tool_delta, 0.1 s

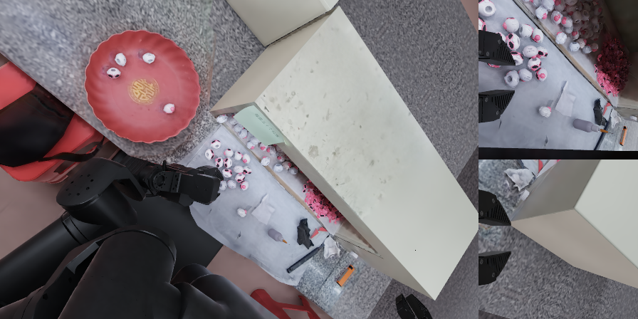R 767 582 -499, 16 82 55, 98 -5 -21, 35. L 225 717 -142, 74 65 -18, -24 1 -97, 35. Camera 767, 37 92 -10, 93 -38 0

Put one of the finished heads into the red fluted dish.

R500500500500500500499 L500502541500500500499
